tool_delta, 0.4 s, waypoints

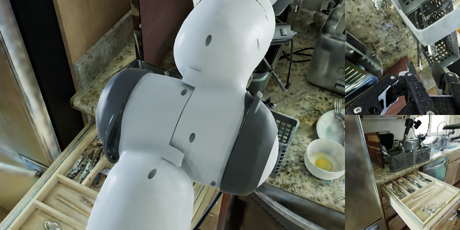R 91 621 793, -45 87 17, -81 -32 -50, 32. Camera 871, 0 74 68, 100 0 0

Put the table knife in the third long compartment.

R492508571497499499499
